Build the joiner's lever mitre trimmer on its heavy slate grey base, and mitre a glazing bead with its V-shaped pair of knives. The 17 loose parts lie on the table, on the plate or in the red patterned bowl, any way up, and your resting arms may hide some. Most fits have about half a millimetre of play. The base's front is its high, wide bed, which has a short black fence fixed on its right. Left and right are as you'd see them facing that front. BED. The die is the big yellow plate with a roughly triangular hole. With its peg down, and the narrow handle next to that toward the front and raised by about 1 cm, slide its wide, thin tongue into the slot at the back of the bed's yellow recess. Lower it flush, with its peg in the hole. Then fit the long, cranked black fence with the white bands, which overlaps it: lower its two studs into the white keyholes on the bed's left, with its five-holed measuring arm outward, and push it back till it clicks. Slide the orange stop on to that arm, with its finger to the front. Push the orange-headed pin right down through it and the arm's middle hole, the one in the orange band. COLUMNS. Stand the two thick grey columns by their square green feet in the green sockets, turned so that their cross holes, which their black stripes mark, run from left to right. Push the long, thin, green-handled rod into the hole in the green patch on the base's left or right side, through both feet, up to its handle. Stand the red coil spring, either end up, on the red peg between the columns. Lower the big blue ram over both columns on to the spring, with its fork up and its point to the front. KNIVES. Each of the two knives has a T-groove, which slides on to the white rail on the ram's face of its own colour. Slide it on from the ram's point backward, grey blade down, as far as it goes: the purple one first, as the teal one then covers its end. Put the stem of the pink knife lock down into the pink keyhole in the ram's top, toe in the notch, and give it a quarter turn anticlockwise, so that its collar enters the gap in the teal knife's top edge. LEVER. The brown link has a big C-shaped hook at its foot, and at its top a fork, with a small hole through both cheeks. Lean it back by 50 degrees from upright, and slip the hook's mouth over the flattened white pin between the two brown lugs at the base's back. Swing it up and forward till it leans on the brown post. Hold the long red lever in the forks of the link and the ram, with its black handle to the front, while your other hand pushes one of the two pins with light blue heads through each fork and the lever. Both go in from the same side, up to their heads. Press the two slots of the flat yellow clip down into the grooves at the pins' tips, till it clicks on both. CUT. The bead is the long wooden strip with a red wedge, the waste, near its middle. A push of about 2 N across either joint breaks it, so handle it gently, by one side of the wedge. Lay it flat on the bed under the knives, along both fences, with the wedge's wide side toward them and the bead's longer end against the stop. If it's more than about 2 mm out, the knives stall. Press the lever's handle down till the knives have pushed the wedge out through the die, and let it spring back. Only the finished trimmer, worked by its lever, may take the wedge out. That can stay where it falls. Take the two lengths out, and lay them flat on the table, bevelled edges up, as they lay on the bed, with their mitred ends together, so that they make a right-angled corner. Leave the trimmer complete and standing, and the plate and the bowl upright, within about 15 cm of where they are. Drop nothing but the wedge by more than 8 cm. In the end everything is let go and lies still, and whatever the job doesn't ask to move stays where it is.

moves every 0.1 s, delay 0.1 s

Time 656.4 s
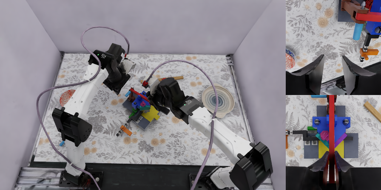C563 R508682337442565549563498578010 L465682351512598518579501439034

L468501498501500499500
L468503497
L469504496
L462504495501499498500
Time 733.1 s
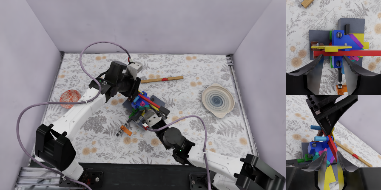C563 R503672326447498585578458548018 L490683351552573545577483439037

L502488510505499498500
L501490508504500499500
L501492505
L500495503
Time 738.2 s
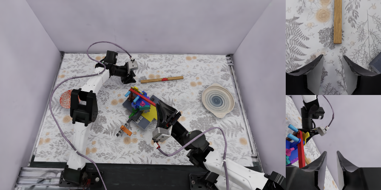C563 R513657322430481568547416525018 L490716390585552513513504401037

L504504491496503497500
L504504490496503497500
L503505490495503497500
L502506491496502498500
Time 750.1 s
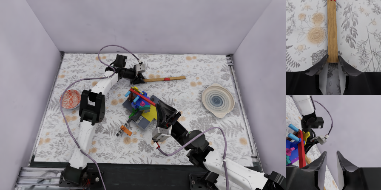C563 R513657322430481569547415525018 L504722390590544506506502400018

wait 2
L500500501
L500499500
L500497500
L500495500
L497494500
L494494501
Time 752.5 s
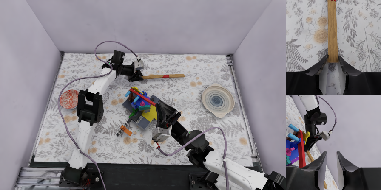C563 R513657322430481569547415525018 L501715391589544507506504400017

L502503497
L502503497
L502503498
L502503498
L502503498
L502503498
L501503498
L501503498
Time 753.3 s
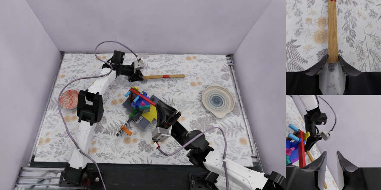C563 R513657322430481569547415525018 L501715391590544507506504400017

L501503499
L501503499
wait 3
R500500500500500500518 L497497500
R500501501500500500518 L495492499
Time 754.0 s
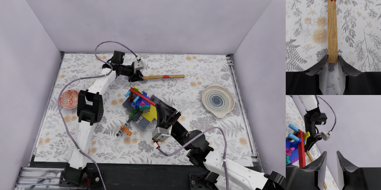C563 R513657322430481569547415525020 L501715391590544507506503400017

R500501501500500500514 L492486498
L490480497
L492470493496498500490
L494459490493497500490
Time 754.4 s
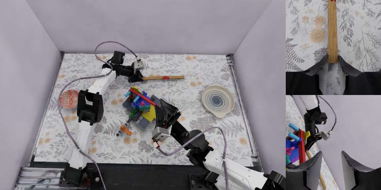C563 R513658323430482569547415526036 L501716389589544505506500400017

L497447485489495500490
L498440481485493500490
L499449484487493500490
L500452481485493500490
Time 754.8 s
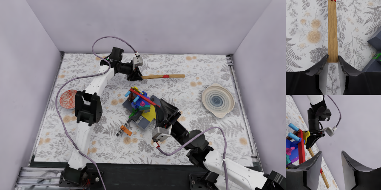C563 R513658323430482569547415525036 L500706386589545504509491401017

L500455478483492500490
L500455475481491501490
L501451472480491501490
L502447470480491501490
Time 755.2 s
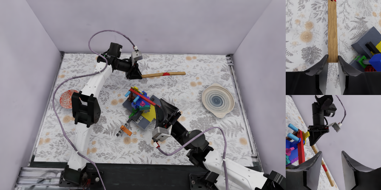C563 R513657323430481569547416525036 L499696381589546503515476404017

L503446469480490501490
L502451467479490502490
L502454466479489502490
L501457468479489503490
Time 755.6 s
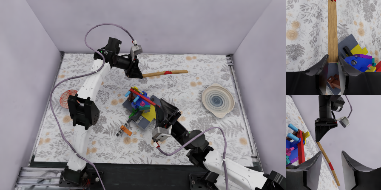C563 R513657323430481569547416525036 L500683373589546501522459411017

L501460469480489503490
L500463469479488504490
L500466470479488504490
L500465470479487504490
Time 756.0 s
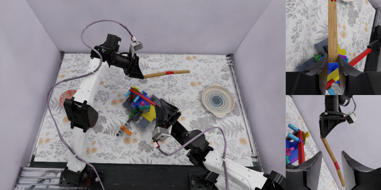C563 R513657323430481569547416525036 L501672365589547499529444423017

L500465470480487504490
L500464469479486504490
L500465468477485504490
L501469467475484504490
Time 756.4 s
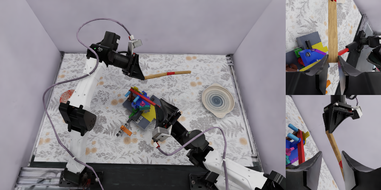C563 R513657323430481569547416525036 L501661357588547499536431437017

L502473468474483505490
L502478470473482504490
L503480472474482504490
L503484475474481503490
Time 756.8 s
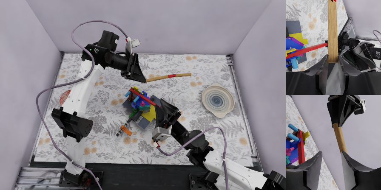C563 R513657323430481569547416525036 L502652346588548498544419461017

L505485479477480502490
L505491482478480502490
L506495484480480501490
L506499488483482500490
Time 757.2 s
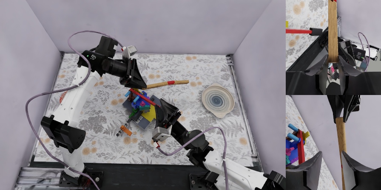C563 R513657323430481569547416525036 L502649337587550498549413490017

L505503491485483500490
L504505495489485500490
L504506499492487500490
L503505503496489500490
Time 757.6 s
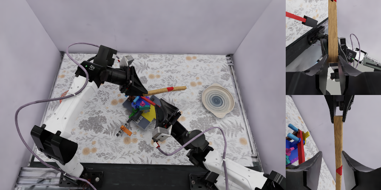C563 R513657323430481569547416525036 L503650330587549500549413512017

L503504504498491500490
L502505504499492501490
L502505503500493501490
L502506502500493501490
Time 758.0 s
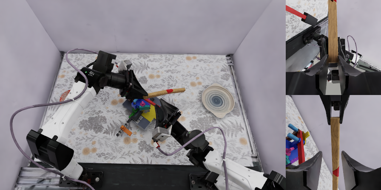C563 R513657323430481569547416525036 L503651328588548502547414520017

L501506502500493501490
L501505503501494502490
L501503506502495502490
L502502508503495502490
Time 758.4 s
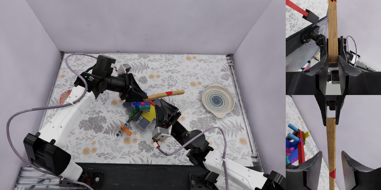C563 R513657323430481569547416525036 L503653327588547503545414525017

L501502507503496502490
L501503507502496503490
L501502506503497503490
L501501506503497502490
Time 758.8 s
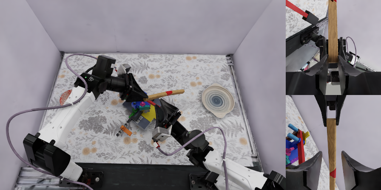C563 R513657323430481569547416525036 L503653327588548504545414525017

L501500505502498501490
L500499504
hold
hold
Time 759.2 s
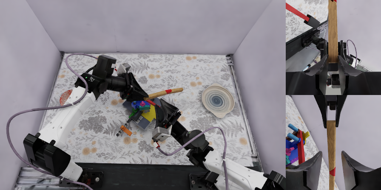C563 R513657323430481569547416525036 L503654328587549507546415525017

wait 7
R495499502
R490498505
R487496508
R485489509501500501500
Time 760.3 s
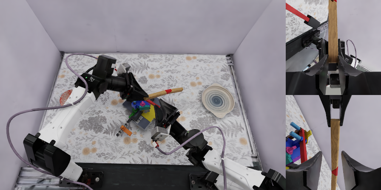C563 R512660324430484569545415527036 L503654328587549507546415525017

R487481511502500502500
R490480511503501503500
R492484509502501502500
R492488507
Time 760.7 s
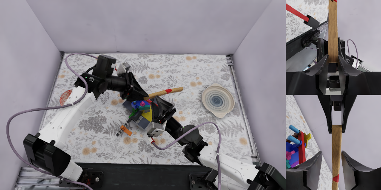C563 R509659327429484569545415527036 L503653328587549508546415524017

R492488506
R492487506502500502500
R492488505
R492488505
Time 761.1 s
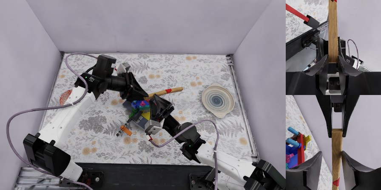C563 R507658329430485569545415527036 L503653329587549508546415524017

R493488504
R494489503
R495489501
R496489501
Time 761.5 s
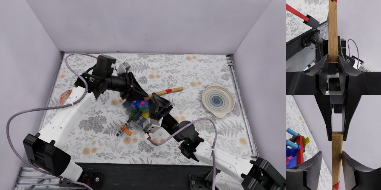C563 R506658330430485569545415527036 L503653328587549507546414524017

R496489501
R497490501
R497491500
R499495499
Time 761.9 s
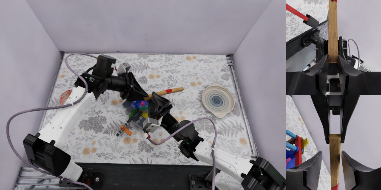C563 R506656330430483569546415526036 L504653328587548507546414524017

R499497499
hold
hold
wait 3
R501498500500500501488
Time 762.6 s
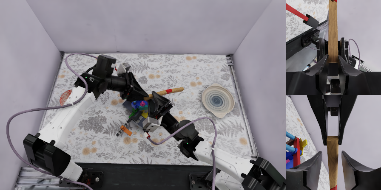C563 R506656330430483569546415526036 L504653328587548507546414524017

R502497501500500501488
R502497501500500501491
R501497500
R500498499
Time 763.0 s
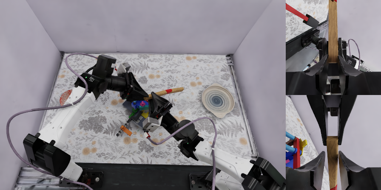C563 R506655330430482569546415526025 L504653328587548507546414524017

R500498499
R500498499
R500498499
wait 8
R500501500500500499476
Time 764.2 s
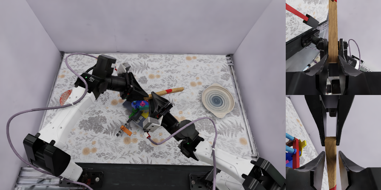C563 R506655330430482569547415525025 L504653328587548507546414524017

R500501500500500499476
R500500500500500500484
R500500500500500500484
R500500500500501500484
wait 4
L500501500500500501516
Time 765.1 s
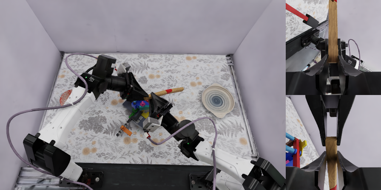C563 R506655330430482569547415526018 L504653328587548507545414525017

L500501500500500501516
R502500501 L500501500501500501514
hold
hold
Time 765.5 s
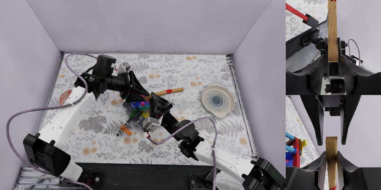C563 R506655330430482569547415526018 L504653328587548507545414525032

hold
hold
hold
hold
hold
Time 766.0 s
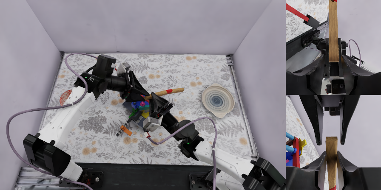C563 R506655331430482570547416526018 L503653328587549508546415524032

hold
hold
L495497500
L490495500
L483491500
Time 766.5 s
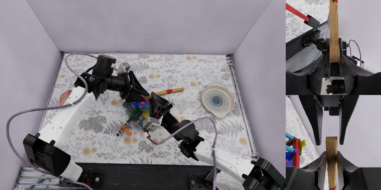C563 R506655331430482570547416525018 L503653328587549507547415524032

L479488499
L475486499
L476485497
R501500493498498496490 L482485496500502498500
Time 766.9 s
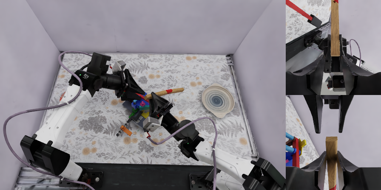C563 R506655331430482570547416525018 L498651330586551509548415524032

R503500485495497492490 L487485497501502498500
R505500479493495488490 L491486504502503498500
R505503477491494484490 L494487510504503498500
R502511477489493481490 L495489521506504499500
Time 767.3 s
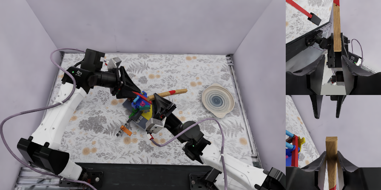C563 R509651327430485570545415527018 L495646330585551511548415520032

R500522477487493478490 L495495528507504500500
R501530476485493476490 L494502536510505501500
R502532475485493476490 L492509541512505502500
R501529480488494480490 L493510532510505501500
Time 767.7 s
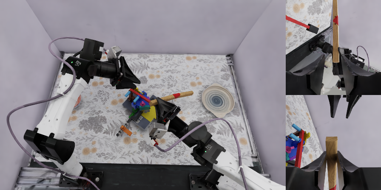C563 R511649320426500567532413536018 L494643339586550514549413508032

R501528481489495482490 L492517532510505502500
R501528482489495482490 L491523531511505502500
R502526481489495482490 L490527537513505503500
R504522480489495483490 L489533540514504503500
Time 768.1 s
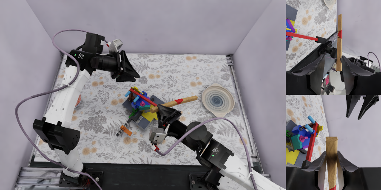C563 R512654315425518563518413546018 L493648348585551515552414496032

R505522479489494483490 L490536541515504503500
R505524478489494483490 L490537540516504503500
R503522483491495486490 L491528531512503502500
R503524483491495486490 L491533530511502502500
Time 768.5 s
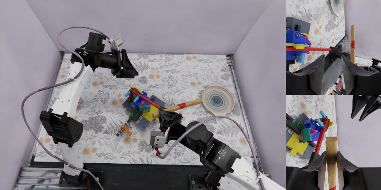C563 R514656310425531559507416554018 L492656358584551518553417483032

R503524482490495485490 L490538529510502502500
R503523480489495484490 L489544532511502503500
R503525479488494483490 L488551533511502503500
R504530479487494482490 L487554532511501503500
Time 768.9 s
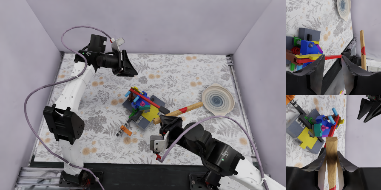C563 R515659305427543553497420560018 L491665364584550520554420473032

R505534481487495482490 L487550528510501503500
R505537481487495482490 L487548526511501503500
R504536481486495482490 L487548526512502502500
R503532483487495484490 L488545522510501502500
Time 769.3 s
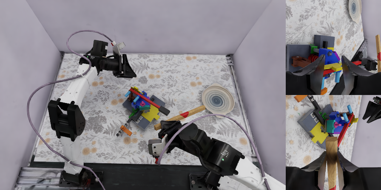C563 R516665301432557546485427567018 L489678370583551522556424465032

R503535483485495483490 L487548520509501502500
R503538482484495482490 L487550518509501502500
R502532484487495485490 L489538514507501502500
R502534485486495484490 L489537513507500502500
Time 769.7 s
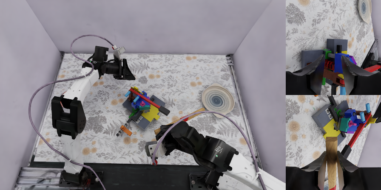C563 R517672298439570538474438574018 L487690374583551524556428459032

R504535487485495484490 L489535512507500502500
R502539488483494482490 L489535509506500501500
R501543488482493481490 L488535508505500501500
R500543489482491481490 L488532508504500501500
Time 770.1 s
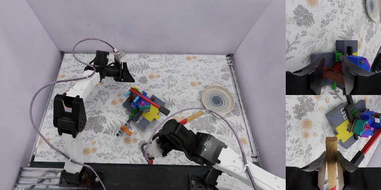C563 R516680296448581527464451579018 L486698376582551526557432453032

R500541491482490482490 L489528507504500501500
R499538493482489482490 L491522505
R499537494482488482490 L492517503
R498535494483488482490 L493514503
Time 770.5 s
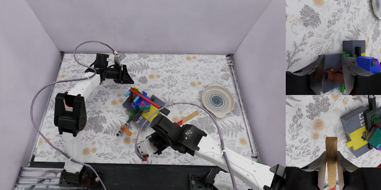C563 R514690296459591511453468582018 L485702377582550527557434450032

R498534495483488483490 L493513502
R498532496485489485490 L493513502
R497530498486490487490 L493512501
R496527499488491489490 L495509500
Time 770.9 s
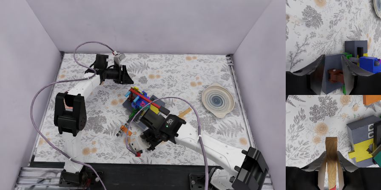C563 R510698298470595498442483580018 L484704378582550528557435450032

R495524500489491491490 L498504499
R494522501490491492490
R494520501491491492490 L502497500
R493518501491490492490 L502497500
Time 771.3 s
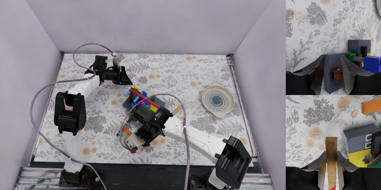C563 R505703302475596492436489576018 L483706378582551528558434451032

R493517501492490492490 L502497499
R494517501492490492490 L502497499
R496516500492491492490 L502497499
R497516498492492493490 L502498499
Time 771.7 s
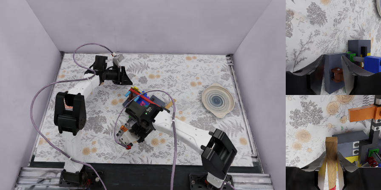C563 R499706307476597491430490570018 L483706378582551528558434451032

R499516497492493493490 L502497499
R500516496492494493490 L502498500
R501516495492494493490 L501498500
R505515493492496493490 L501498500
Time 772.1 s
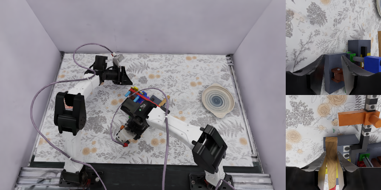C563 R494707310478597490426490566018 L483706378582551528558434451032

R507515491491496493490 L500498500
R507515491491497493490 L501498500
R507515491492497494490 L500498500
R507517490492497494490 L500498500
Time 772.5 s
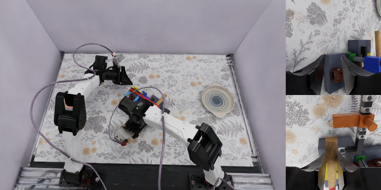C563 R492708312478597489424491564018 L483706378582551528558434451032

R507518488492497494490 L500498500
R505519488492497494490 L500498500
R505517488492498494490 L501498500
R507515488492498494490 L500498500
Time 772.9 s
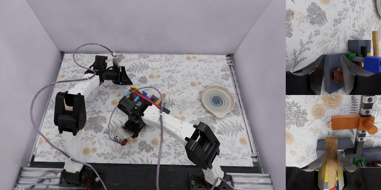C563 R492710312479597488423492563018 L483706378582551528558434451032

R508512488492498494490
R509511488493498495490
R509512488493499495490
R509513487493499494490 L501498500
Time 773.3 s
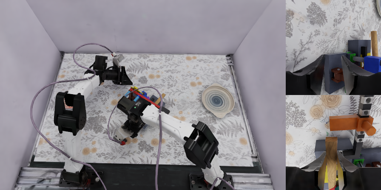C563 R491710313479597488423492563018 L483706378582551528558434451032

R509512488493499494490 L501498500
R509510490494499495490
R506505494496499497490
R503499497
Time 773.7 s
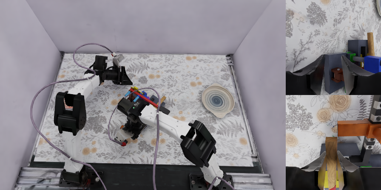C563 R493713310484597482422499563018 L483706378582551528558434451032

R501498499
R500498500
R499498501
R499498501
